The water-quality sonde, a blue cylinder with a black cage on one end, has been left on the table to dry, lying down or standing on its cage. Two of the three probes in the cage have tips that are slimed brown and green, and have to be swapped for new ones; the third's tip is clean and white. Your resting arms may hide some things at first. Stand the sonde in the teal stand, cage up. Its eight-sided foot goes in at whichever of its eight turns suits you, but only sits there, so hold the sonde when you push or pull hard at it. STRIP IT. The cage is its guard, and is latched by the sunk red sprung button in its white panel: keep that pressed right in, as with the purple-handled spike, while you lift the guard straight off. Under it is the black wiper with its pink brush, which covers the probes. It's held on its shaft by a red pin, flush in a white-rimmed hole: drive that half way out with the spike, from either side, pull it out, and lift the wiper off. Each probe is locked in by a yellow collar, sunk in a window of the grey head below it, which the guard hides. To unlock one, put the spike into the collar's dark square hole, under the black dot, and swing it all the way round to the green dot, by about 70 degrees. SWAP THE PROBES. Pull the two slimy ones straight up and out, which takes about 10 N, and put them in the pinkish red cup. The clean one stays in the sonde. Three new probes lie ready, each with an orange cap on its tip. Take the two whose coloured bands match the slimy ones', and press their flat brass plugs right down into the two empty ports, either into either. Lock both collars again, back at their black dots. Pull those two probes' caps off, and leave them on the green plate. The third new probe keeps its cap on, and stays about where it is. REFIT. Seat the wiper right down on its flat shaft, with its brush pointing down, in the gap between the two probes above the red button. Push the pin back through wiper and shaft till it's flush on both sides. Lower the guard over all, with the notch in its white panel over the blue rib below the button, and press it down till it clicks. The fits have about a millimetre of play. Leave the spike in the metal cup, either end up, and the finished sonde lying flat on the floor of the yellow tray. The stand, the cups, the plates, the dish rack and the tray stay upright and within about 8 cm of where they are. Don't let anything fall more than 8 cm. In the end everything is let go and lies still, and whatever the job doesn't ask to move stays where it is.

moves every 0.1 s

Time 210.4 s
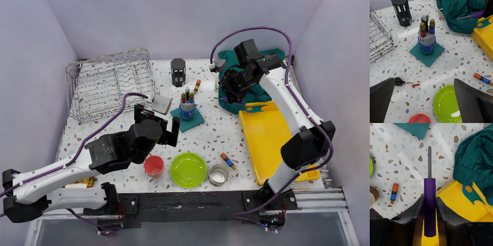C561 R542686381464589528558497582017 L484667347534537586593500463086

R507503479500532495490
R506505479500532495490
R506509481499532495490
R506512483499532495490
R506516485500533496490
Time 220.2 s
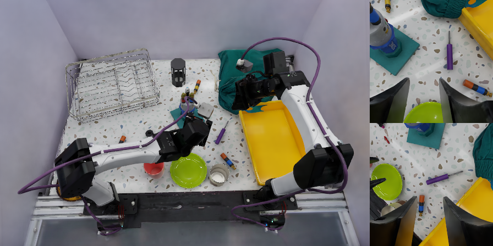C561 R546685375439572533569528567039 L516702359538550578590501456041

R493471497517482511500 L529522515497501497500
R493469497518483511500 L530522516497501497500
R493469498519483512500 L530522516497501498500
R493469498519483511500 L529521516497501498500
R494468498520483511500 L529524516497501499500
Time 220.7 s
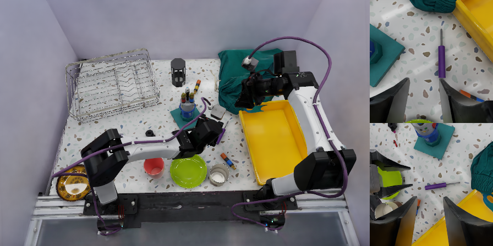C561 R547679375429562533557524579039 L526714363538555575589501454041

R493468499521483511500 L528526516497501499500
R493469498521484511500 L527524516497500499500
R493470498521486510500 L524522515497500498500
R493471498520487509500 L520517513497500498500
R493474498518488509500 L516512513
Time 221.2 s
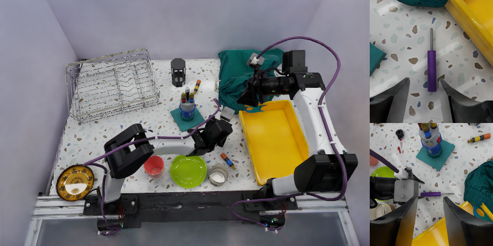C561 R548674376421552534548516586039 L535725366538559572588501453041

R493478498516489508500 L514508512498500498500
R494481499514491507500 L511507510
R494483498513491506500 L509505509
R494484498512492506500 L506506508
R494485497511493506500 L504503508
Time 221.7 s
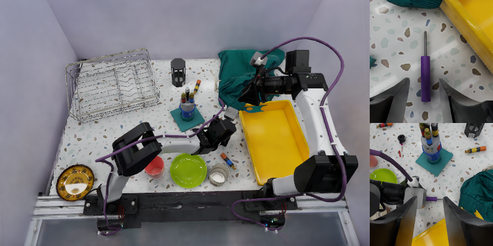C561 R548671376418546534542510590039 L539729368538560570588500452041

R496484498512493506500 L503501508
R498483497513494506500 L501498508
R500484497514493507500 L500497508500498499500
R499486497512494506500 L500498507
R496490496509494505500 L500498507
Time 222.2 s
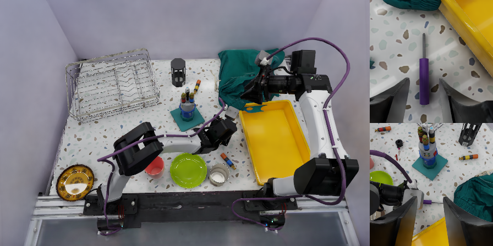C561 R549667377416541536541503591039 L540728369539559571588499452041

R494493496507494505500 L498500506
R493494495506494504500 L497502503
R493495495505494504500 L498502501
R494495495505495504500 L499501499
R495495496504495504500
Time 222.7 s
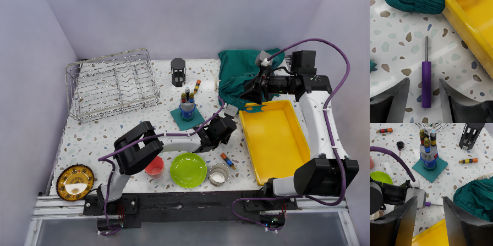C561 R548667377414538535538501592039 L540728371538559571589499454041

R496496497503497503500
R498496499502498502500
hold
hold
hold
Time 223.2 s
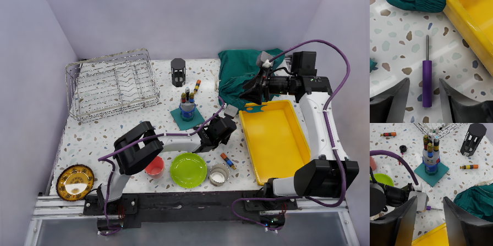C561 R548665376412535534536500593039 L539729370537560571589499454041

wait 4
L505506502501501499500
L508512503502502498500
L511515504502502497500
L508516503502502498500
L505513502
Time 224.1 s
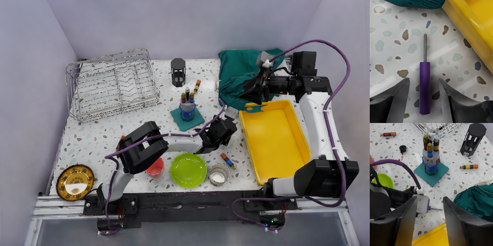C561 R548665376412535534536500593039 L541733371538559571589499454041

L503509501501502499500
L501509500
L498513498500502501500
L497515498
L496515498499501502500
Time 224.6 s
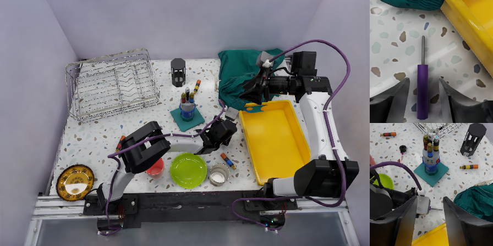C561 R548665376412535534536499593039 L542734372539558571589498454041

L496514498
L496512497
L496510497
L496509498
L496508498
L496509498
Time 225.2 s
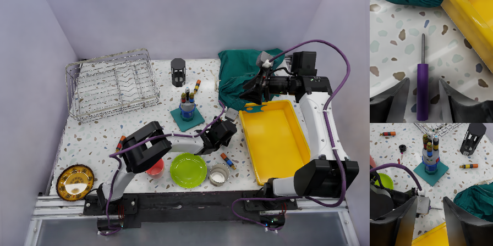C561 R548666376413535534536500593039 L542736372538559571589499454041

L496508498
L497506498
L499502500
hold
hold
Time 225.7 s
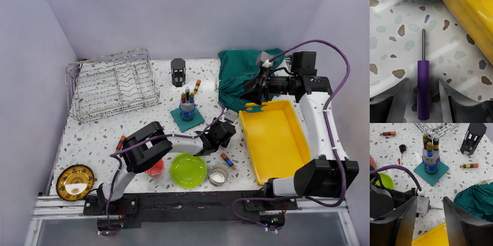C561 R548666376413535534536500593039 L541738371538560571588499453041

L499500500501500500460
L499500500500500500460
L499500500500500500472
L499500500500500501484
L499500500500500501484
L499500500500500501484
L491490497499502506490
L483479493497504511490
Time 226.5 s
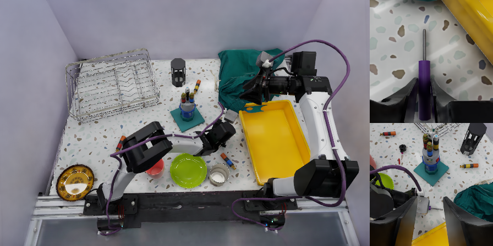C561 R548666376413535534536500593039 L541738371538560570588500452017

L471475491496509517490
L462472491495513521490
L458469493495515520490
L456469493495516519490
L453471491494517518490
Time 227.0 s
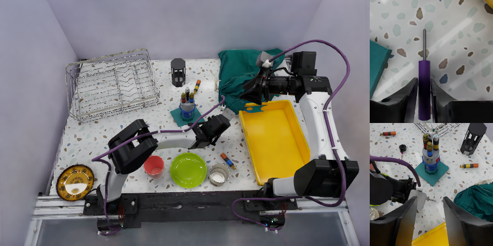C561 R548666376413535534536500593039 L527732369532572561579516440017

L451475488493518518490
L463481489494514514490
L463482489493515513490
L462481488493516512490
L467482489494514509490
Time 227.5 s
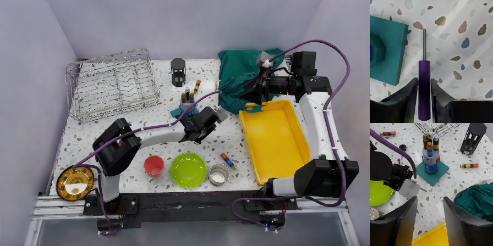C561 R548666376413535534536500593039 L515728366528582550565522427017

L463478490493515508490
L462477489492517507490
L466481488492515507490
L462481487492516506490
L461480485491518506490
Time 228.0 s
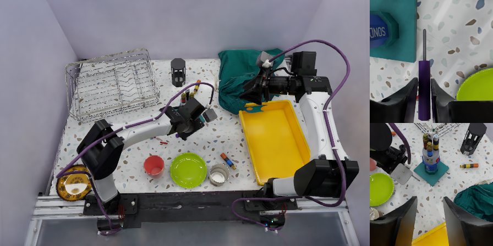C561 R548666376413535534536500593039 L500722365527589538550521416017

L464482484491517505490
L461479485491518503490
L460480483490520501490
L461482482490519501490
L460480483490520499490
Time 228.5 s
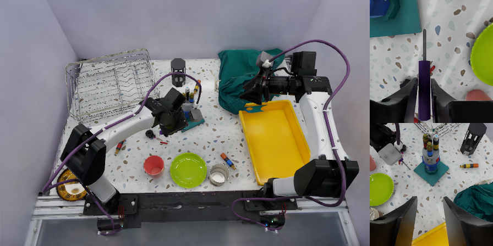C561 R548666376413535534536500593039 L486717363528592526536515408017

L461480481490521497490
L464482481490520496490
L463479485491521493490
L465478488491522489490
L476481489493518490490
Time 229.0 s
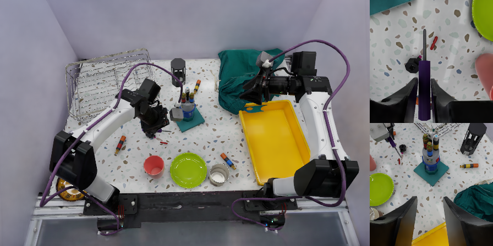C561 R548666376413535534536500593039 L468713362535593510518504402017

L485477500496517485490
L495473509499516481490
L502472521500514475490
L505477529499511473490
L515484530497512472490
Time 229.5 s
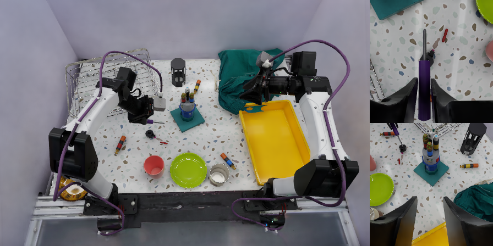C561 R548666376413535534536500593039 L462708371553585506507502400017

L522485530496512471490
L525483533497512471490
L526482532498510473490
L523482522498508477490
L521484515498506481490
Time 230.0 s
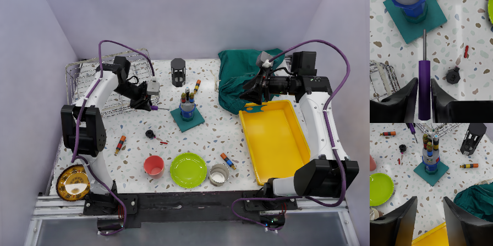C561 R548666376413535534536500593039 L466708386572570499498502400017

L519485511498505484490
L517486513498503486490
L515488512498502487490
L512488506497501489490
L513488501497501491490
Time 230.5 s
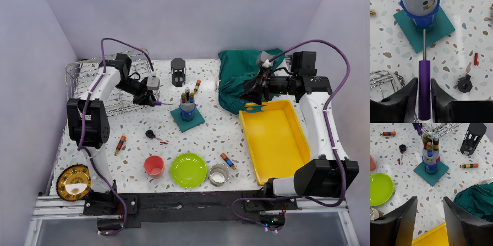C561 R548666376413535534536500593039 L469709392577563498495503400017

L514489497497501493490
L515490496497501494490
L516492495497501495490
L516495495496500495490
L517496494496500496490
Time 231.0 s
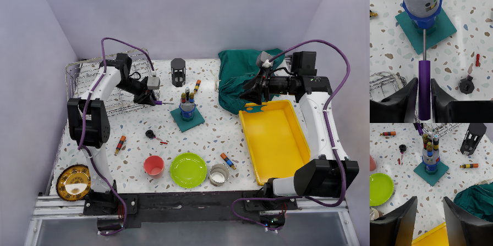C561 R548666376413535534536500593039 L469709393578563498495503400017

L516496493495500496490
L513496492495500496490
L511497491494500496490
L510497491494500496490
L509497490494500496490
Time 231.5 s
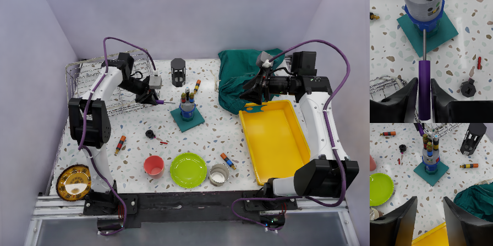C561 R548666376413535534536500593039 L471709394578563498495504400017

L509497491495500496490
L507497492495501497490
L504497494497500498490
L502497497
L501497499
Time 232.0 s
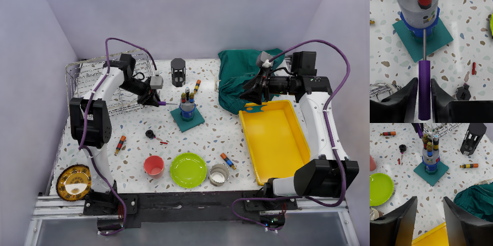C561 R548666376413535534536500593039 L473709392580560496495500400017

L500498500
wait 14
L502499500
L505499499
L507500499
L506499499
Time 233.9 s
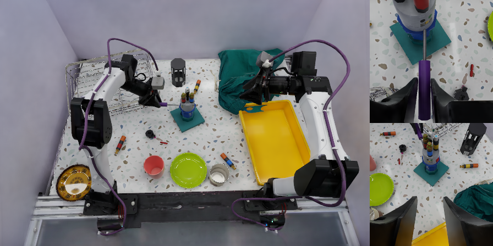C561 R548666376413535534536500593039 L475709391580560494494498400017

L503498502
L500497503
L499498503
L499498503
L499498503
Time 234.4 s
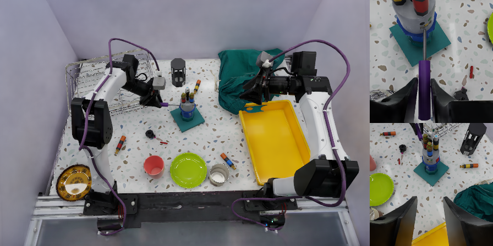C561 R548666376413535534536500593039 L476709391580560494494498400017

L499498503
L498499502
L498500501
L498501501
L498501501
L499501501
hold
L499502501
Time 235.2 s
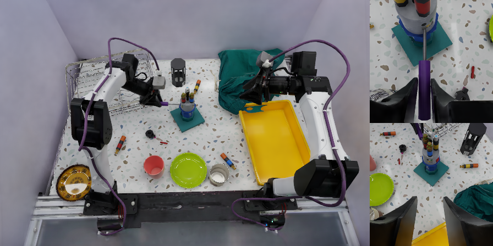C561 R548666376413535534536500593039 L476708391580560496495500400017

L499502502
L499502502
L500502501
L501502501
L501502501
L501502501
L500502501
L500502501
L500502501
L500502501
L501502501
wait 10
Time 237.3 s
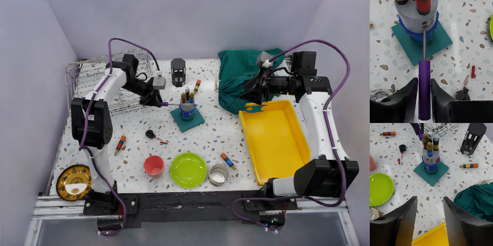C561 R548666376413535534536500593039 L476709391580560496495499400017

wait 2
L502498501
L504498502
L506498502
L508499500
L507500499
L506500498
L505500498
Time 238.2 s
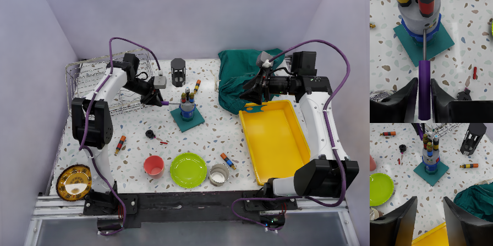C561 R548666376413535534536500593039 L476709392580560496496500400017

L505500498
L505500498
L505500498
L504499498
L504499498
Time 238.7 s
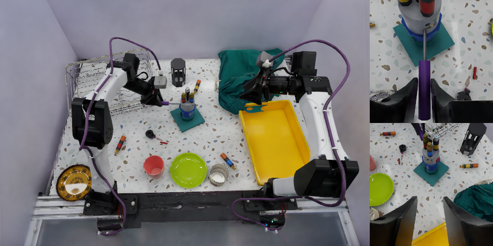C561 R548666376413535534536500593039 L476709392579561497496499400017

L504499498
L504499498
L504499498
L504499498
L500499498
L497499497
L495499497
L492499497499501500490
L490499497
L491499497
L491499499
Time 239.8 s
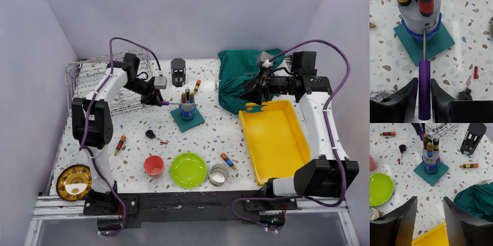C561 R548666376413535534536500593039 L476709392579561496495501400017

L491499499
L491499499
L492498500
L492498500
L493499500
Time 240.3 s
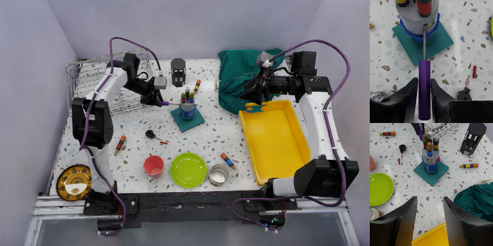C561 R548666376413535534536500593039 L476709392579561495494500400017

L494499500
L495500500
L496499502
L498499502
hold
